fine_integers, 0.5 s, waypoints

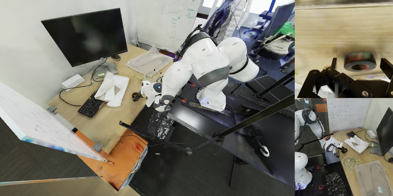R 514 269 12, 61 -4 -79, 5 100 -1, 88. Camera 119 695 801, 31 -48 -82, -83 -55 0
51375,26947,1179,576,24808,-403,8780

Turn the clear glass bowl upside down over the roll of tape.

50915,27501,8022,1153,25367,1199,8780
